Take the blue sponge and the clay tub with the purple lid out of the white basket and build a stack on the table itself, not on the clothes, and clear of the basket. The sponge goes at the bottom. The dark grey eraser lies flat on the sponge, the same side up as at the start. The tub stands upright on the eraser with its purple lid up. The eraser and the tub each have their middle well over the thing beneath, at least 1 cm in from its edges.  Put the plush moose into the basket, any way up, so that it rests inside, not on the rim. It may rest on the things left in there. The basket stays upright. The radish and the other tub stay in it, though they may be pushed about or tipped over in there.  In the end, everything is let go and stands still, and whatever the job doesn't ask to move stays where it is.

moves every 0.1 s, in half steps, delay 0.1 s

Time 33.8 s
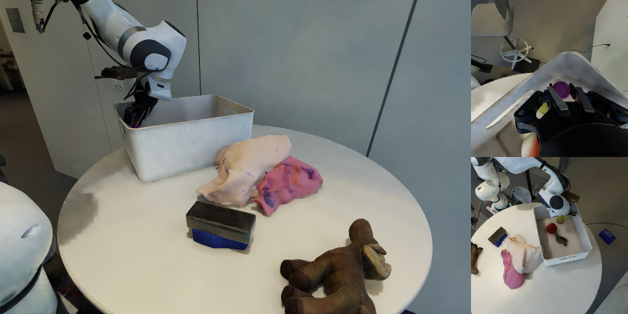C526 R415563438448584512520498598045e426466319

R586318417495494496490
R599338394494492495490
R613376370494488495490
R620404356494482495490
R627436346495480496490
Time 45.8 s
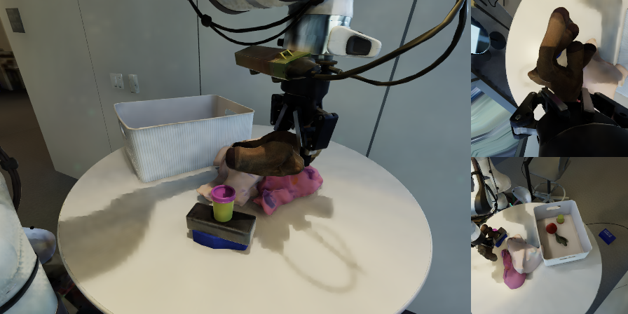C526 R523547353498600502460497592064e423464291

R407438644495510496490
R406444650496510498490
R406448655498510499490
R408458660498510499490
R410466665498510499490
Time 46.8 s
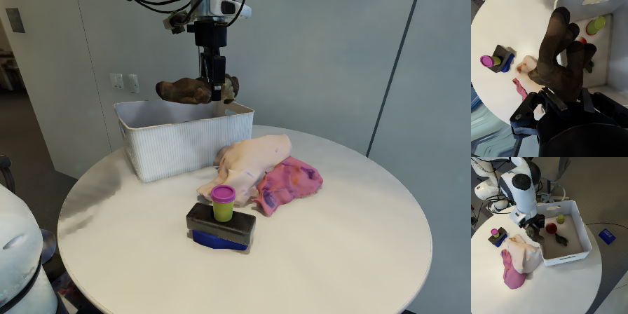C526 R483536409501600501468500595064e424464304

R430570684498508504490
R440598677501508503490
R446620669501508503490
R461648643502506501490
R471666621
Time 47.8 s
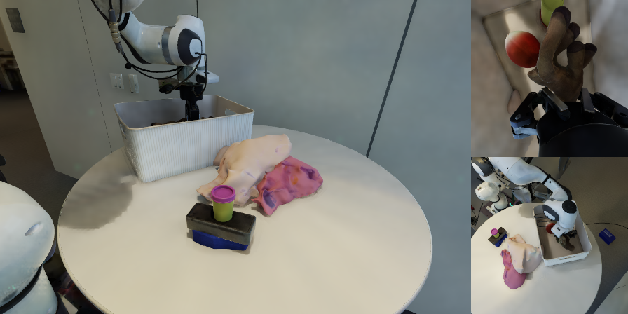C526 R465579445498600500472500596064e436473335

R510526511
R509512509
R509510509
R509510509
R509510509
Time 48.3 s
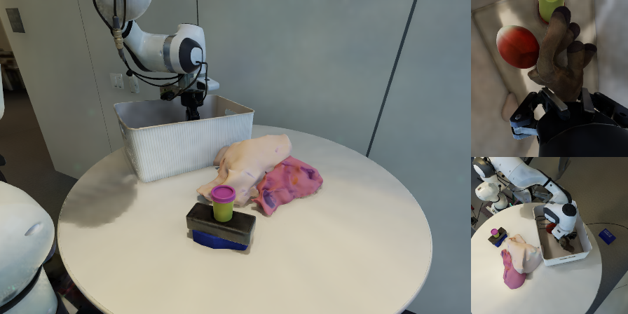C526 R465580446498600500472500596064e436474337

R505510507
R502510505
R500508504
R499506502
hold
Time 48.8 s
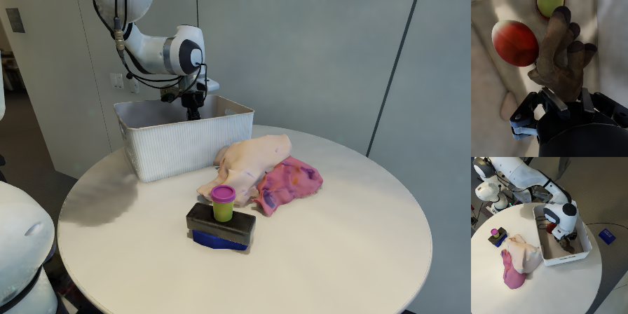C526 R466582446500600501472499596064e436474337

hold
hold
hold
R502500501499500502524
R502498501499500502524
R502498501499500502524
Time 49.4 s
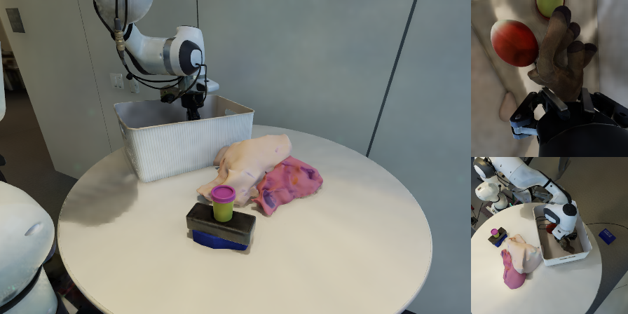C526 R466582446500600501472500596070e437474337

R500498500499500502517
R500478500499500502508
R499458502
R498412499
R497370496
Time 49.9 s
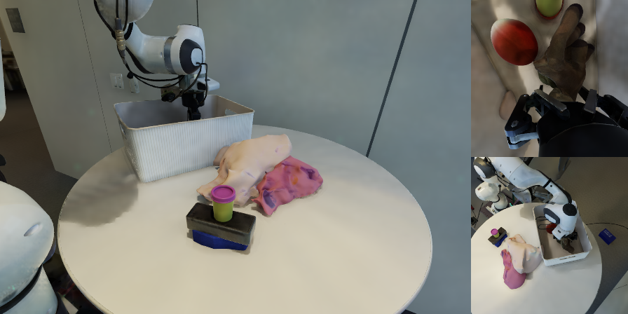C526 R467579447500600501472499596088e436474336

R495332493
R494310490
R489322490
R488342492
R487386494
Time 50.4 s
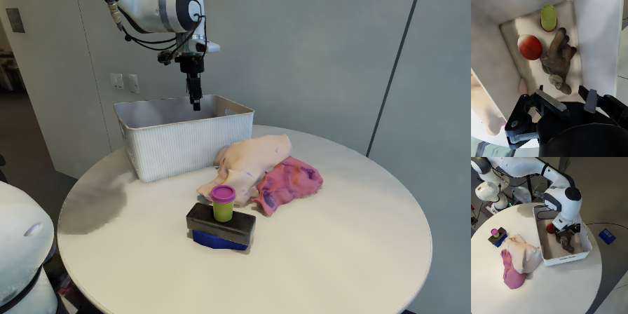C526 R468548447502600501473500596088e434471332

R487420498497498505500
R487458498497498505500
R487480500497498505500
R487492500497498505500
R487496500497498505500
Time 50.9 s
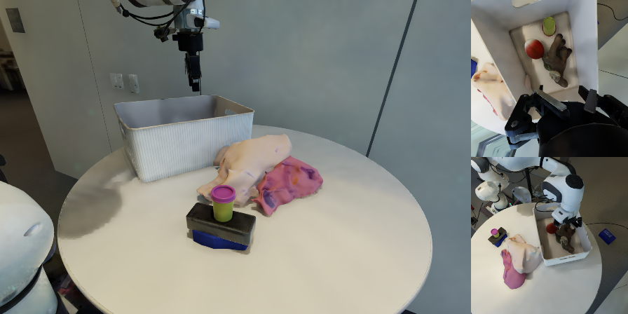C526 R468539446503600501473500596088e433470330

R487496500497498505500
R487496500497498505500
R488496501499498506500
R492496503
R496498503
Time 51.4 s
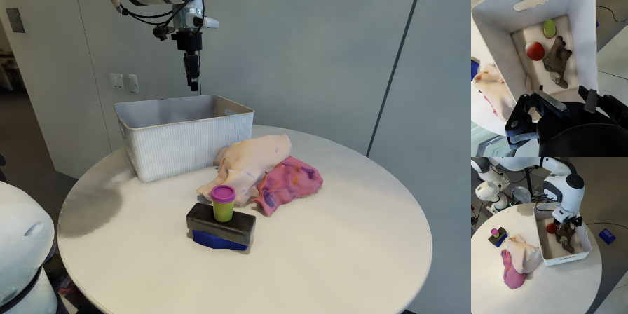C526 R466539446501600500473500596088e433471331

hold
hold
hold
hold
hold
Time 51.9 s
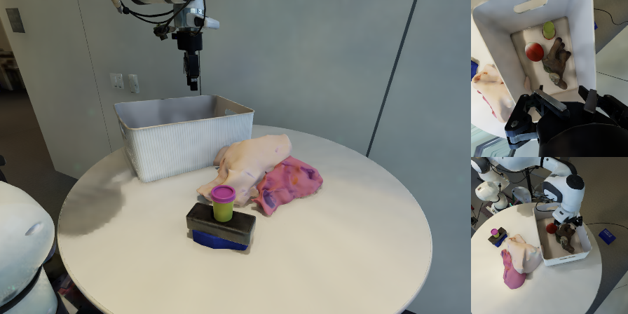C526 R466538447500600500472500596088e434471331

hold
hold
hold
hold
hold
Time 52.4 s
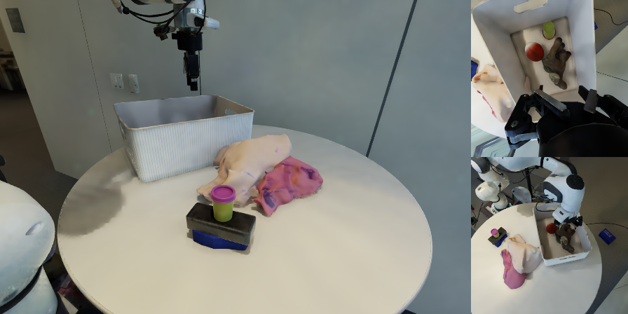C526 R466538447500600500472500596088e434471331

hold
hold
hold
hold
hold
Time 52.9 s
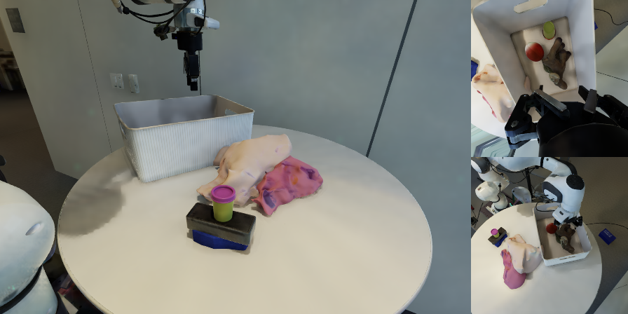C526 R466538447500600500472500596088e434471331

hold
hold
hold
hold
hold
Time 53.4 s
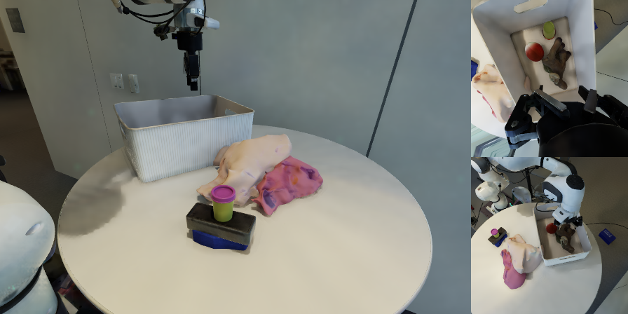C526 R466538447500600500472500596088e434471331

done
